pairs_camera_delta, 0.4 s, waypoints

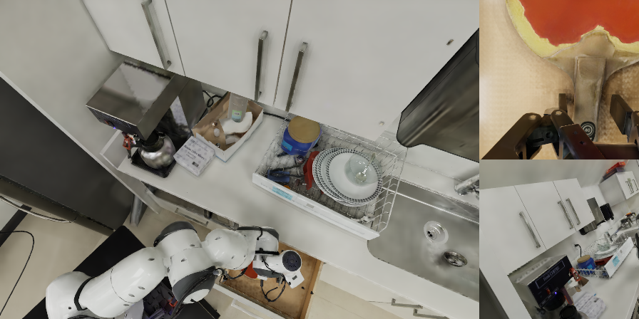R 188 514 1228, 0 45 90, 24 -87 43, 49. Camera 1185, -1 -45 -89

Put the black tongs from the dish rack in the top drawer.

position x=-1 y=-46 z=-98 rotation rx=-0.4 ry=-13.5 rz=-20.9 grip=-1
